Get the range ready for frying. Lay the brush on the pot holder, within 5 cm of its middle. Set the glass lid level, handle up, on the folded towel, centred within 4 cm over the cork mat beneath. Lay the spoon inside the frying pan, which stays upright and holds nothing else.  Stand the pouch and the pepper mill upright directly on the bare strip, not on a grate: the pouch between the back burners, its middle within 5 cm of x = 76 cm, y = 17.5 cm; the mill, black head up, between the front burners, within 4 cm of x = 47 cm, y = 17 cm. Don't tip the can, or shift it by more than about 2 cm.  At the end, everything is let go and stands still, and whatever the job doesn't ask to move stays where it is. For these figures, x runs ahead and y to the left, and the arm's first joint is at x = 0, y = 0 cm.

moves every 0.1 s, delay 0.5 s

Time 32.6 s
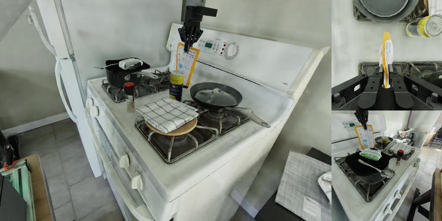C533 R528545438493600494419491442008

R502503498
R501501499
hold
hold
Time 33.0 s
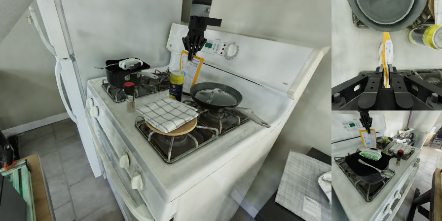C533 R531551435493600495419492442008

hold
hold
R501499499500500500530
R501499499500500500530
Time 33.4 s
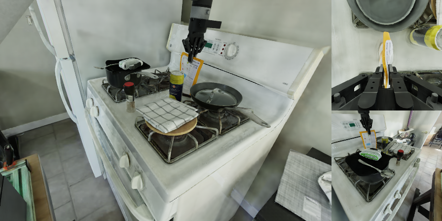C533 R531552435494600495419492442008

R501499499500500500530
R501499499500500500530
R500499499500500500520
hold
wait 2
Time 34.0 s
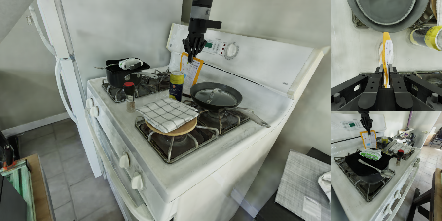C533 R531552435494600495419492442018

hold
R500489500
R500479500
R502465497500497500500
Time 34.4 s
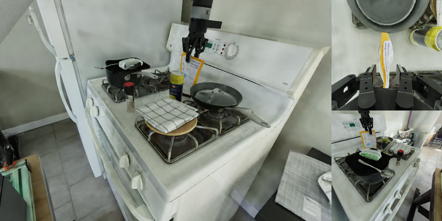C533 R531552435494600495419492442038

R505455494500494500500
R511459484501486500500
R516466476501479500500
R522477466502468500500
R526486459502459500500
R528492457503452499500
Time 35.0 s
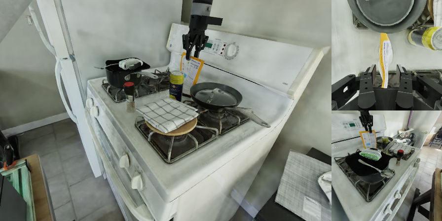C533 R531547434493600495420492441038

R528496456503448499500
R527500458503446499500
R525502460503446499500
R524507463503447500500
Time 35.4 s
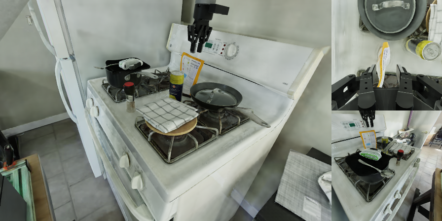C533 R535539428494600495433492426038

R522510465503448500500
R522517466503447500500
R521522467503446499500
R520529469503445499500
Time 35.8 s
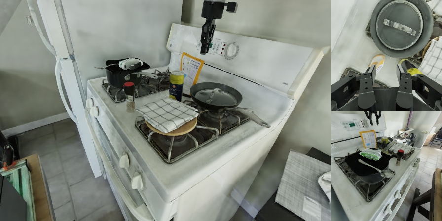C533 R542539417497600495470494405038

R519533470503445499500
R517537473503449499500
R515539476502454500500
R512537482502466500500
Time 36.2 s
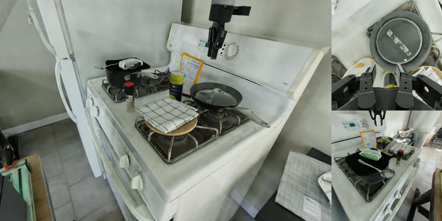C533 R547541409498600497514497401038

R508535488501475500500
R505531493501485500500
R503527496501492500500
R502520498500496500500
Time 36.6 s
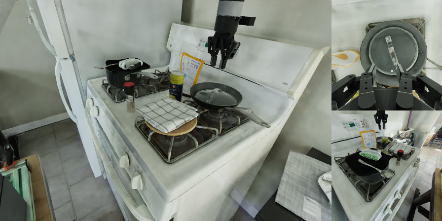C533 R552549402500600499556499417038

R501514500
R501509500
R500507501
R500505501
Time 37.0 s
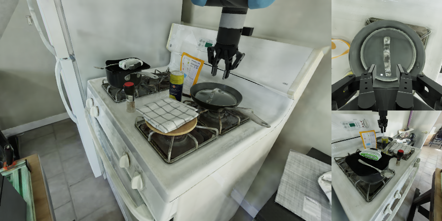C533 R554556399501600500571499430038

R500505501
R500504501
R500503501
R500502501
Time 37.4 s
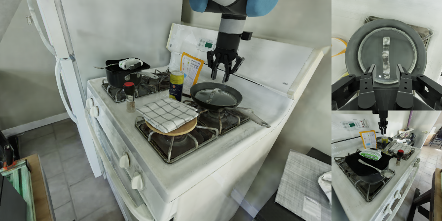C533 R554559399501600500572499431038

hold
hold
hold
hold
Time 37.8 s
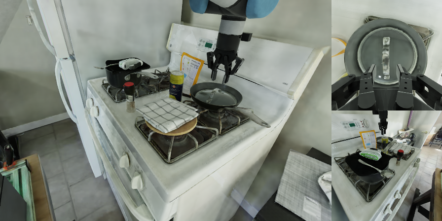C533 R554560399500600500572499431038

hold
hold
R500506500
R501513500501499500500
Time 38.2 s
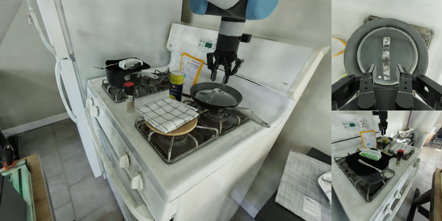C533 R554560399500600500572499431038

R501522500
R500529499500498500500
R500529499
R500528498
R500523498
R500519499
R499513499
R499509499
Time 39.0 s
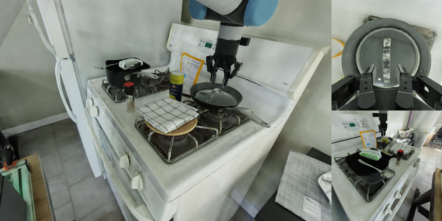C533 R554564399501600500573500431038

R499506499
R499504499
R499503499500500501462
R499502499500500501462
